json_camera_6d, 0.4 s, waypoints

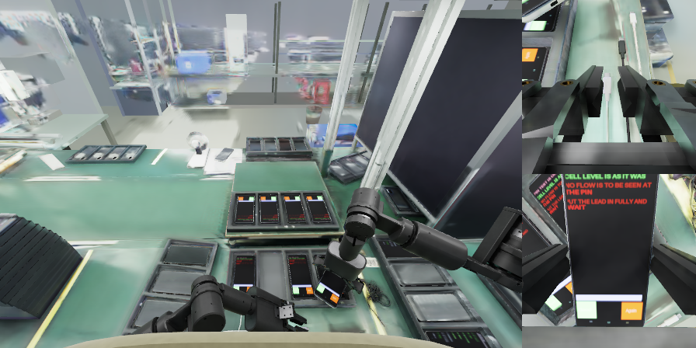R 240 349 690, 8 70 71, 80 38 -47, 73. L 117 440 605, 71 56 43, 1 60 -80, 15. Base. Camera 753, 0 -80 -61
{"right": {"position": [0.240, 0.349, 0.690], "rotation": [0.597, -0.608, 0.523, 0.798, 0.381, -0.467], "gripper": 0.073}, "left": {"position": [0.117, 0.440, 0.605], "rotation": [0.706, -0.571, -0.420, 0.010, 0.601, -0.799], "gripper": 0.015}, "base": [0.000, 0.000, 0.000]}

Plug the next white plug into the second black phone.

{"right": {"position": [0.239, 0.350, 0.688], "rotation": [0.702, -0.551, 0.451, 0.705, 0.446, -0.552], "gripper": 0.062}, "left": {"position": [0.117, 0.445, 0.611], "rotation": [0.709, -0.569, -0.416, 0.013, 0.600, -0.800], "gripper": 0.017}, "base": [0.000, 0.000, 0.000]}
